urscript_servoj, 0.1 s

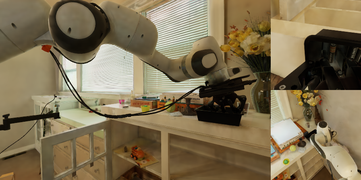R joints -17 57 -1 -51 -5 132 -27, 843 -275 21, 35 -18 -92, -20 95 -26, 24. Camera 197 -453 164, 62 78 -3, 78 -62 -2
servoj([-0.2910, 0.9948, -0.0166, -0.8983, -0.0899, 2.3115, -0.4740])
rq_move(184)

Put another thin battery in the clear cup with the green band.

servoj([-0.2912, 0.9973, -0.0156, -0.9007, -0.0895, 2.3028, -0.4748])
rq_move(255)
